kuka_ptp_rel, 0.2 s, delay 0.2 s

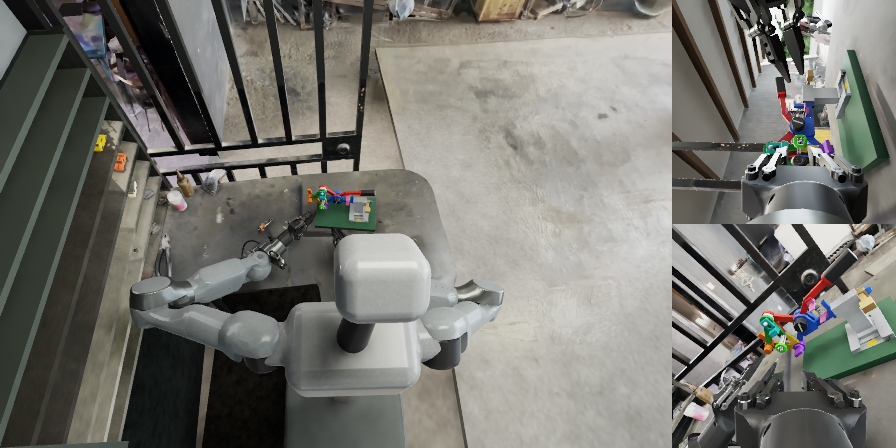R joints -27 48 -42 137 82 20 67, 439 29 133, 86 39 -34, 8 -74 -66, 26. L joints -7 -22 78 -110 23 7 -34, 516 105 125, 71 -71 2, 0 -2 -100, 31. Camera -184 39 1283, 49 -1 -87, -2 -100 0

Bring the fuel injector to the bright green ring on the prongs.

R: GRIP(26.8)
L: PTP_REL {A1 -2.69, A2 3.53, A3 -1.10, A4 -3.76, A5 -0.81, A6 -1.25, A7 3.27}
L: GRIP(30.7)
